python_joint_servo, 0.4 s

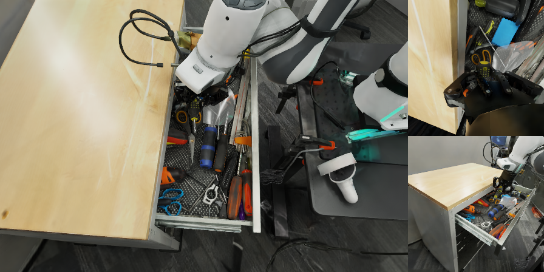R joints -2 17 7 -143 -28 176 -66, 519 88 -49, 27 4 -96, -95 -14 -27, 29. Camera 454 451 547, 4 -42 -90, -100 -9 -1
arm.servo_j([-0.042, 0.292, 0.131, -2.501, -0.496, 3.068, -1.152])
arm.gripper.move(0.029)

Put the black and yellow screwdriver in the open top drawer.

arm.servo_j([0.108, 0.434, -0.028, -2.444, -0.558, 3.190, -1.071])
arm.gripper.move(0.000)
